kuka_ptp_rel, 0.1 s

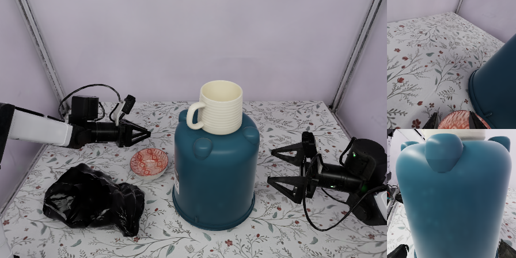R joints 15 80 17 58 -58 -2, 254 -181 176, 30 95 -4, 95 -30 -2, 94. L joints -12 111 62 17 50 4, 435 170 127, 37 -87 -34, -81 -48 35, 32. Camera -172 4 651, 77 2 -64, 1 -100 -1

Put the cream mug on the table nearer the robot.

L: PTP_REL {A1 -1.72, A2 -4.63, A3 -0.20, A4 -3.96, A5 -2.73, A6 0.08}
L: GRIP(32.3)
